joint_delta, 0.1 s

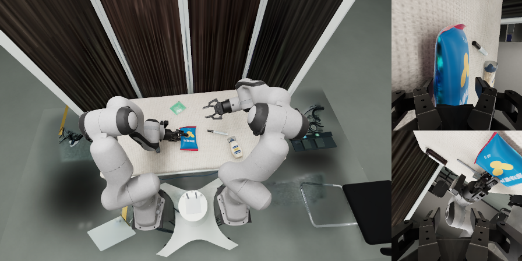R joints -45 24 34 -127 59 103 -42, 485 -123 205, -8 96 -26, -82 -21 -52, 45. L joints 18 26 -24 -143 -87 131 30, 397 29 46, 4 -86 -51, 2 -51 86, 58. Camera -180 -47 1235, 47 0 -89, -5 -100 -2

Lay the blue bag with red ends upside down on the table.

R550500501529460578535459 L518495518496534481496501
